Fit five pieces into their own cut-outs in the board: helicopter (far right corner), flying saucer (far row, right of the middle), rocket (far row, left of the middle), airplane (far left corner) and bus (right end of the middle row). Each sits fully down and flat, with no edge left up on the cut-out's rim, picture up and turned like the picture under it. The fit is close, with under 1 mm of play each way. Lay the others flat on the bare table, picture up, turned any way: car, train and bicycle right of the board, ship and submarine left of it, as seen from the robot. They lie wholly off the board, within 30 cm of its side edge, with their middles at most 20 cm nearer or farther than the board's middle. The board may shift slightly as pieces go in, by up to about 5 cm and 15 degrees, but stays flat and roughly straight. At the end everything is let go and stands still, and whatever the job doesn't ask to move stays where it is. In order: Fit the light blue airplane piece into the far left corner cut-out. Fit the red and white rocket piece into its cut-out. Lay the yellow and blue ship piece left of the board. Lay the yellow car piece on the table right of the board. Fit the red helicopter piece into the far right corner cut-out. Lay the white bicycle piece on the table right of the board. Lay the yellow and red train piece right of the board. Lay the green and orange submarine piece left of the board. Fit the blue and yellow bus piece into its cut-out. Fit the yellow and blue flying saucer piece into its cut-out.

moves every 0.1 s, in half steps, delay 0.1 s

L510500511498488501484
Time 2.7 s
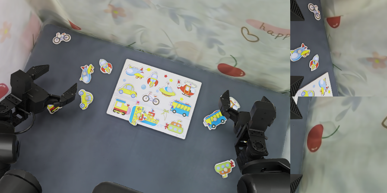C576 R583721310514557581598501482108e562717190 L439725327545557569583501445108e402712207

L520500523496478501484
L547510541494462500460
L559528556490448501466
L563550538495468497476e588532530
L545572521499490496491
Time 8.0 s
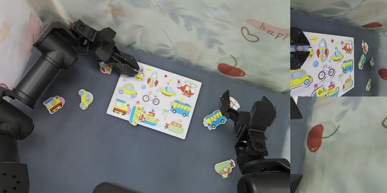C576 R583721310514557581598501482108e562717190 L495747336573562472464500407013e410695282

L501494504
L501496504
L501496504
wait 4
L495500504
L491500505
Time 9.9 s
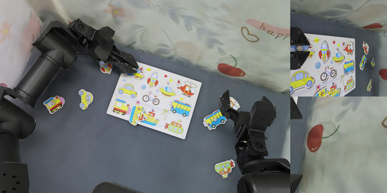C576 R583721310514557581598501482108e562717190 L495748337573562472464500407013e411695282

L499506498
L499504498
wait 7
L500500500501498502514
L500500500501498502514
L496482501500496500513
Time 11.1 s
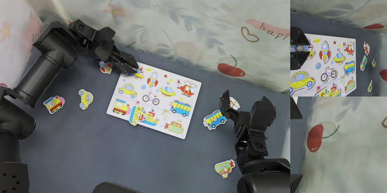C576 R583721310514557581598501482108e562717190 L495749337573563473465500406017e410695281

L494464502500490500506
L480460509501464502510
L468468511499444503508
L456482502497434505514
L458486499497430505511
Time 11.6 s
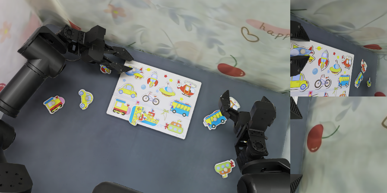C576 R583721310514557581598501482108e562717190 L490742341577564496496499400033e397696272

L453490499497430505516
L452492501497428505512
L452494501497428505516
L454494501497428505511e562582414
L455492504499428504511e598588421
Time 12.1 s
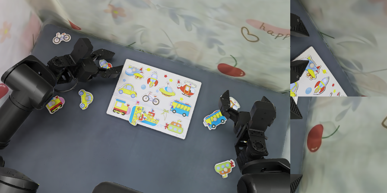C576 R583721310514557581598501482108e562717190 L476742344556569546565498424057e394706250

L456490506499428503507
L460494505499438503500
L468494504499448503500
L480502504500466500500
L491506503502482499500
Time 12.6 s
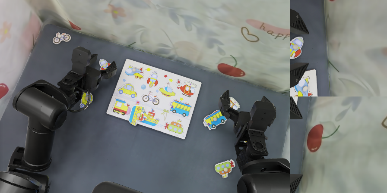C576 R583721310514557581598501482108e562717190 L467743345526571566593500463063e418720237

L489508499501492502500e497500492
L497504497e488498502
L492500501
L494498500
L496498499
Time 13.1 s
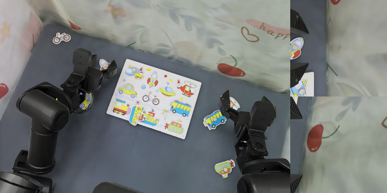C576 R583721310514557581598501482108e562717190 L467744346523570567595500468063e420721235

L496498499
L496498499
hold
hold
hold
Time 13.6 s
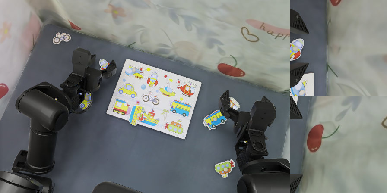C576 R583721310514557581598501482108e562717190 L466744345522571567595500468063e420721235

hold
L499514498500500500464
L499530498500500500464
L501540496498500501472
L503536495498500501490
L503520497498500501469e477494499
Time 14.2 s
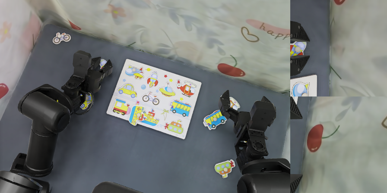C576 R583721310514557581598501482108e562717190 L466748346522570568595500469029e418721233

L503510497498500501471e478494505
L498502501500500500480
L502502499500502500488
L502502499500502500488
L502502499500500500488
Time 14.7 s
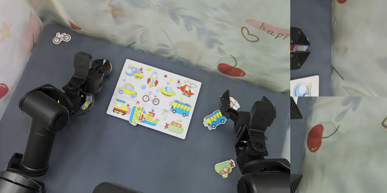C576 R583721310514557581598501482108e562717190 L466750345522571567595500469012e415720233

hold
hold
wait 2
L502484499
L504464499500502500490
L545448489501526497490
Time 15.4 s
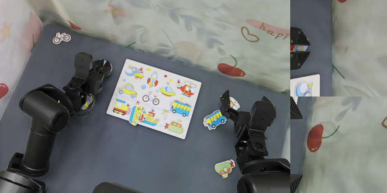C576 R583721310514557581598501482108e562717190 L467748344522572566595500468012e413718236

L582440481504548499490e444474571
L610460470503562501490e420456590
L623480465503570501490
L626496460503572501490
L624500461503572501490
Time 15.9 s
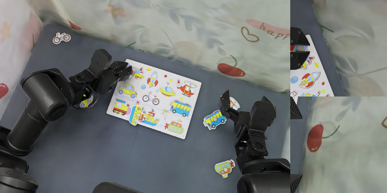C576 R583721310514557581598501482108e562717190 L494741335555570545563499423012e402710254

L605512467501560502490
L585520476503548501490
L547528484503526501490
L518530496501510502490
L504518501
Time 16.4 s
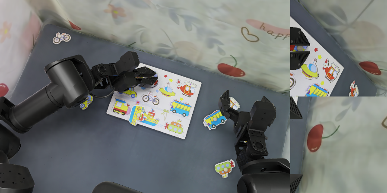C576 R583721310514557581598501482108e562717190 L512746329567571523533500406012e400701269

L501502504
L503492503
L503492503
L501494504
L503494501
L503494501
L501496502
hold
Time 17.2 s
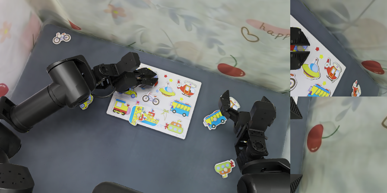C576 R583721310514557581598501482108e562717190 L512747329567571523533500405012e400701269

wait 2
L498502501
L498504501
L498508501
L497512499
L497512497
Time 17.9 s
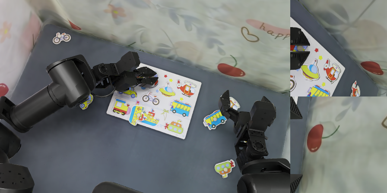C576 R583721310514557581598501482108e562717190 L512747330567570524533500406012e400701269

L499512496
L499510498
L499510498
L501508497
L499508496
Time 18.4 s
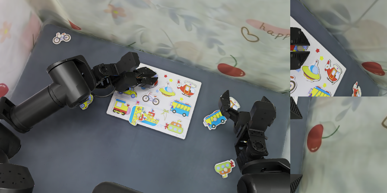C576 R583721310514557581598501482108e562717190 L512748330567570524533500406012e400701269

L499506496
L499506496
L499506496
L499506496
L499506496
L499506496
L500504494499498503490
L499500492
L499500490
L501498496
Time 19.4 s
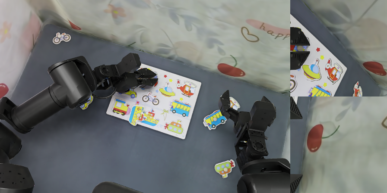C576 R583721310514557581598501482108e562717190 L512749329566571524533500406013e400702269

L500500500
L501504502
L501504502
L499504503
hold
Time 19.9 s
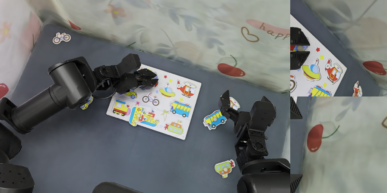C576 R583721310514557581598501482108e562717190 L512749329566571524533500406013e400702269

hold
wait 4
L498502501500500500514
L498502501500500500514
L498488501500498500513
L500472500500500500506
